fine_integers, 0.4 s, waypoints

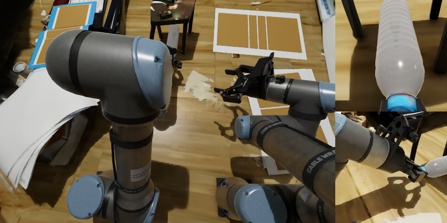R 411 -163 201, 43 75 -50, 87 -50 0, 87. L 620 39 40, 78 -7 -62, -9 -100 0, 31. Camera 80 -5 757, 34 5 -94, 5 -100 -3
41094,-16347,20112,-20388,-11827,-11794,8722,62008,3902,3996,27897,-1214,13563,3053

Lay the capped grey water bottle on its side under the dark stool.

41096,-16344,20111,-20393,-11829,-11791,8760,62531,3865,3495,27913,-1217,13534,0
